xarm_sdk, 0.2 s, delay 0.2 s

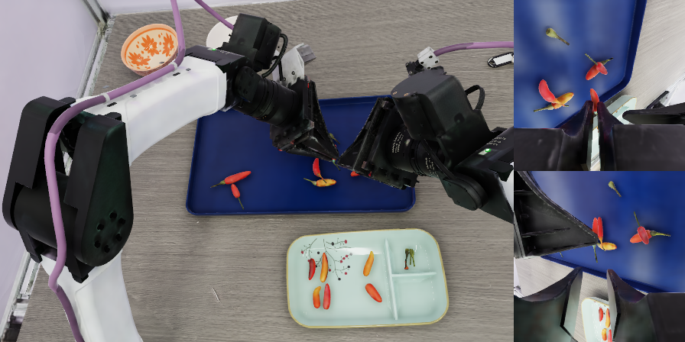R 326 16 93, 53 54 -65, -2 -76 -64, 27. L 364 56 63, 9 -64 -76, 2 -76 65, 5. Camera 0 0 704, 44 22 -87, 10 -97 -20
right.set_servo_cartesian([326.0, 15.7, 93.3, -135.4, -23.4, -22.9])
right.set_gripper_position(261)
left.set_servo_cartesian([363.8, 55.7, 63.4, 139.7, -3.4, 4.1])
left.set_gripper_position(53)

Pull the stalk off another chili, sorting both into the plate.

right.set_servo_cartesian([327.6, 21.8, 85.3, -135.2, -23.4, -23.0])
right.set_gripper_position(271)
left.set_servo_cartesian([364.3, 55.8, 63.1, 139.7, -3.5, 3.8])
left.set_gripper_position(36)
